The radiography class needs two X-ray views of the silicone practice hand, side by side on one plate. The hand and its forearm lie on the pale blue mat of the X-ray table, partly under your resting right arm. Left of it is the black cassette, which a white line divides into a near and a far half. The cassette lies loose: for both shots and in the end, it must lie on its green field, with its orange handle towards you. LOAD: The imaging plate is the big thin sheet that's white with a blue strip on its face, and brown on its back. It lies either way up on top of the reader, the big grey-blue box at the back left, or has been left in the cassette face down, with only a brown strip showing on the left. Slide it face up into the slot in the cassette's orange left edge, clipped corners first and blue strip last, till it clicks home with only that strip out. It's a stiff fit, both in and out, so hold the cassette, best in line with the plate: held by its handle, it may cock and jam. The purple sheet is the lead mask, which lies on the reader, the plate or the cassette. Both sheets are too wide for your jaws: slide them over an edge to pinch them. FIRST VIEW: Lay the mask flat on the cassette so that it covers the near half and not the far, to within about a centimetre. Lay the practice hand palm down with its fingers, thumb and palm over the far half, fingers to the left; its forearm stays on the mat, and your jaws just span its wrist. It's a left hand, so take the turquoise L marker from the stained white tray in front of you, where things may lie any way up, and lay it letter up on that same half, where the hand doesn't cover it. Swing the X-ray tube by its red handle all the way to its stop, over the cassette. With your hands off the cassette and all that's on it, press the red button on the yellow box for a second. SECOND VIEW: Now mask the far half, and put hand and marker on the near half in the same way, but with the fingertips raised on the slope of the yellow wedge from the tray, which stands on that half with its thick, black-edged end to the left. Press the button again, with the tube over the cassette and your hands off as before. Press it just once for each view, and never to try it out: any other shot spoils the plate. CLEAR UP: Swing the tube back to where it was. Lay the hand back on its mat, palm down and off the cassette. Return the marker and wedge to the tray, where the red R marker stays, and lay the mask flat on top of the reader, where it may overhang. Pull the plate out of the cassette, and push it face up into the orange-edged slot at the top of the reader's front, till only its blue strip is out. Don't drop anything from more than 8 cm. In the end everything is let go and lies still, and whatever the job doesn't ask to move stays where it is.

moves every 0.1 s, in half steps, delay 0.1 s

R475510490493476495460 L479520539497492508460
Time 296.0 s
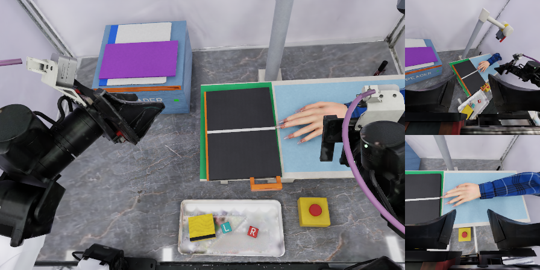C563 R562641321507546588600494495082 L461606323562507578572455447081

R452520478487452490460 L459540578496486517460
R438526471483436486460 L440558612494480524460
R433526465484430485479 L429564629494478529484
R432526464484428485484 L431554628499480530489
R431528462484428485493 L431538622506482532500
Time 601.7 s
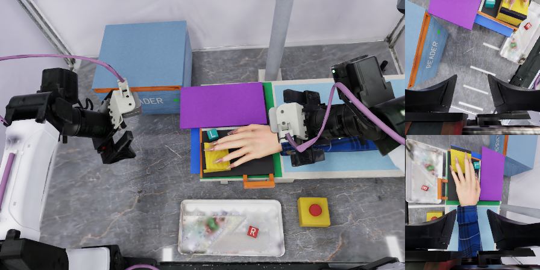C563 R529644323430569520493466594080 L438655329559577525538500407079

R514522488490504495500
R511514491492502497500
R508510493
R503502495
hold
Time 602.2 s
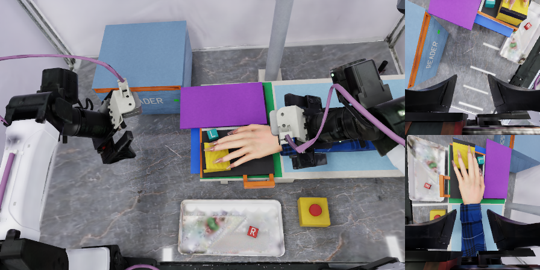C563 R531646322432571518494469595080 L438655329559577525538500407079

hold
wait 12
R496512511504498502500
R493528522505498503500
R492542525505498503500
R494550526
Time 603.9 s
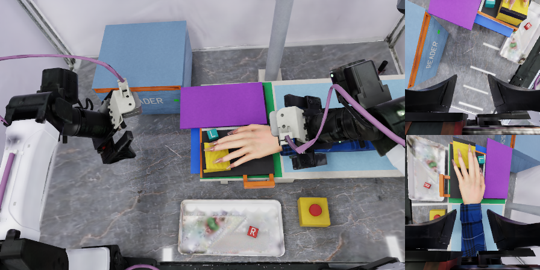C563 R531650323432571518493469595080 L438655329559577525538500407079

R494544524
R496532520
R496526514
R495524510503498503500
R497524508
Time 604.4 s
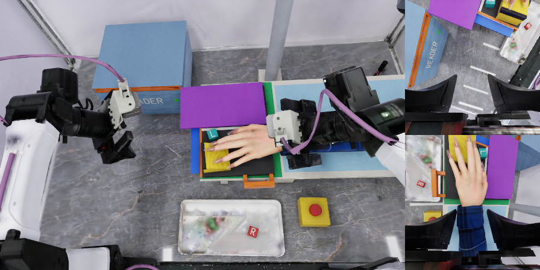C563 R531655325432571518493469595080 L438655329559577525538500407079

R497524505500500503500
R498528504
R498522504
R498516504
R498510504
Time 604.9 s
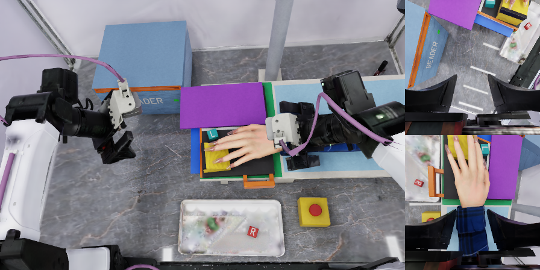C563 R531658325432571518493469595080 L438655329559577525538500407079

R497510503
R497510500
R497510500
R497508500
hold
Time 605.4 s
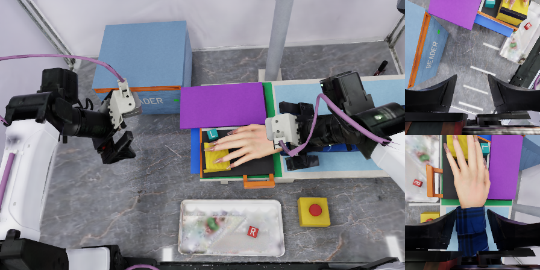C563 R531659325432571518493469595080 L438655329559577525538500407079

hold
hold
hold
hold
R502502499497500500470
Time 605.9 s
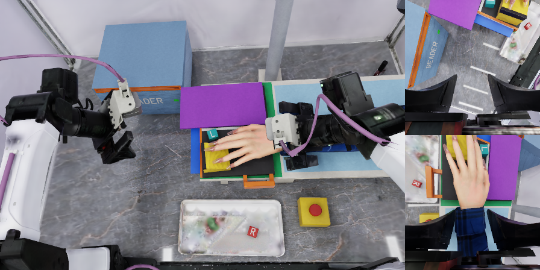C563 R530659326431570518493468595080 L438655329559577525538500407079

R502502499497500500470
R502502499499500498477
R502500499499500498486
R502500499499500498486
R502500499499500498486
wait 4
R503484495496500498490
R505466488493500495490
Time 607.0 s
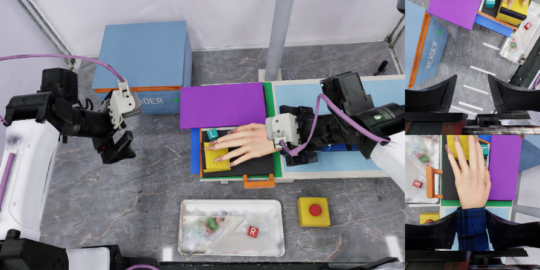C563 R530659326431570518493469595064 L438655329559577525538500407079

R505446488495498497490
R505426490502498499490
R531434505507500502490
R556452523511502504490
R556470526513502502490
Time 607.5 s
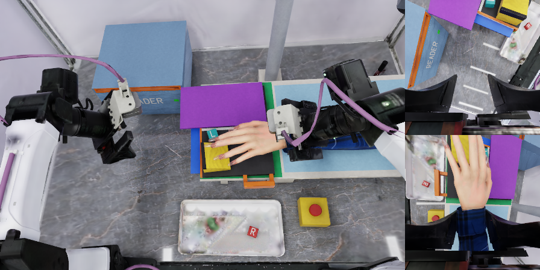C563 R533652325432571514493474596064 L438655329559577525538500407079

R567484529511504501490
R569488528511502501490
R562486526511502501490
R571488531513504500490
R573488530513502500490
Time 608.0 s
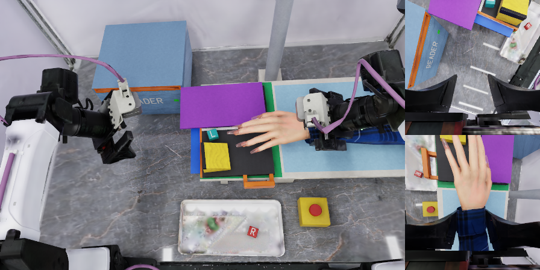C563 R547654330433572518499474597064 L438655329559577525538500407079

R562484526511502501490
R571486531511504501490
R571488531510502499490
R562484526511502501490
R567486529510504499490
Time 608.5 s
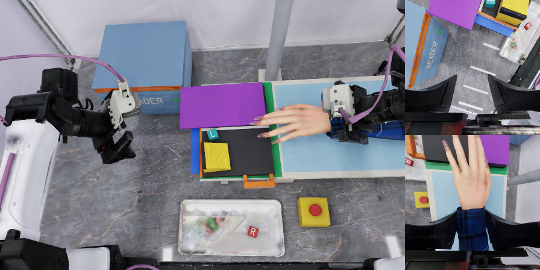C563 R561656336434572522504474597064 L438655329559577525538500407079

R572486528513504500490
R562484526511502501490
R564486529513504500490
R556486528513502500490
R542482524513500500490
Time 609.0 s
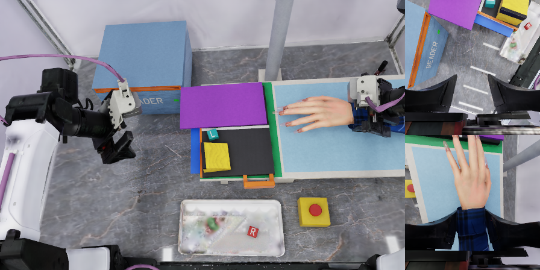C563 R575658341435572526509474596064 L438655329559577525538500407079

R528490521513500500490
R516498515513498500490
R508504512513498500490
R508514512511498498490
R508520512511498498490
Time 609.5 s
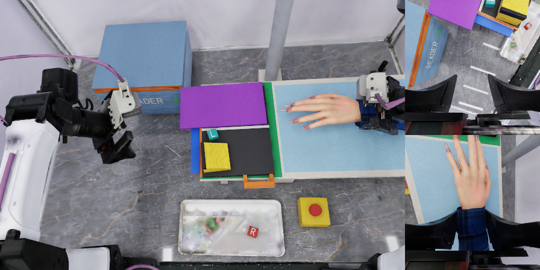C563 R577660342435571526510474596064 L438655329559577525538500407079

R509518513513500497490
R510514512513500497490
R511514509510502497490
R510510505510502497490
R508510503507502496490
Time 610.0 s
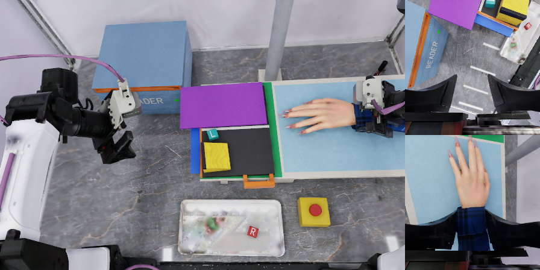C563 R577664342434570526509472596064 L438655329559577525538500407079

R510506502507502496490
R510504502506502498490
R510504502505502496490
R510504502505502496490
R510504502505502496490
R510504502505502496490
R508504503505502496490
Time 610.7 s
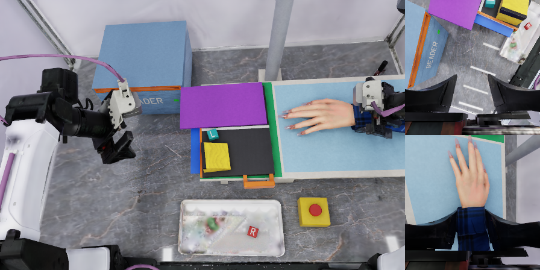C563 R577664342434570527509471595064 L438655329559577525538500407079

R508504503505502496490
R508504503
R508504503
R508502503
R508502503
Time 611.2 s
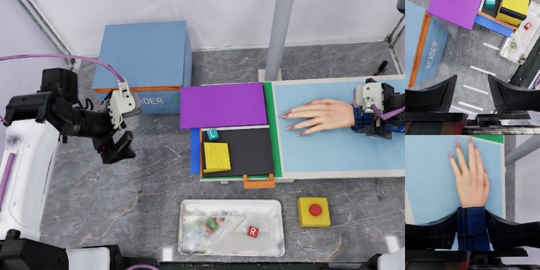C563 R577664342434569528509470595064 L438655329559577525538500407079

R506502500500502494518 L530496495498506501500
R500502497500502494518 L559494489498510501500
R499502496500502494515 L575490486497512503500
R492494491 L586486484498512501500
R491494489 L580482486500508503500
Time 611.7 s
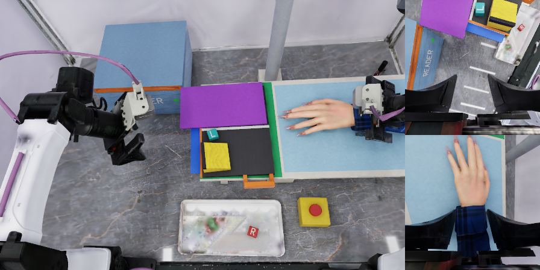C563 R578665343435570530510468594080 L450655326561578516528497404079

R491494489 L579480490503506503500
R490494488496500501500 L580476492505506503500
R488496486 L583472495507508502500
R490496485 L580472498507506502500
R489484481493498501500 L584476499507506502500
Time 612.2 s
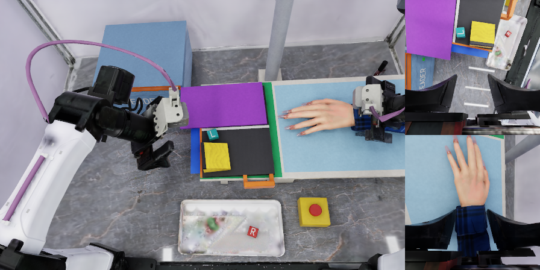C563 R578665343436570531510468594080 L465652321561578509519497402079

R486474475491498502500 L585488501506506500500
R487466472491498502500 L584496502504506502500
R485448471491498502500 L576502506504504502500
R486436475 L569502509507504502500
R485430473 L560504512508502501500
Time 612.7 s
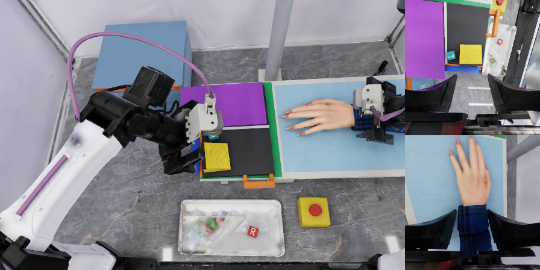C563 R578662341436571529510470595080 L481653318561580503509497400079

R485440473 L549502514508500501500
R486444475 L533496519509498498500
R487446479500498503500 L520492520509496498500
R488448484 L513490521509496498500
R490450485 L510488518507496499500
